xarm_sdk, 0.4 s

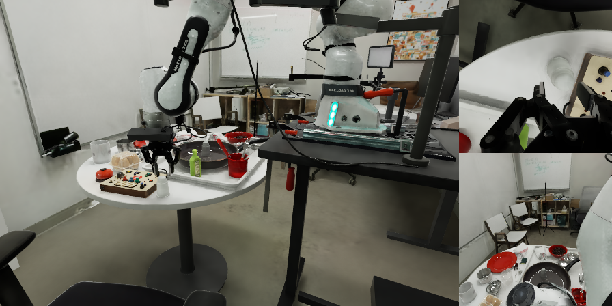R 519 310 88, -1 -1 -100, 95 31 -2, 50. Camera -16 935 430, 39 -86 -33, -91 -42 0
arm.set_servo_cartesian([518.8, 309.8, 87.9, -179.0, 0.6, 108.0])
arm.set_gripper_position(475)

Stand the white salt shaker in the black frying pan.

arm.set_servo_cartesian([525.2, 314.9, 64.4, -180.0, 0.2, 108.2])
arm.set_gripper_position(467)
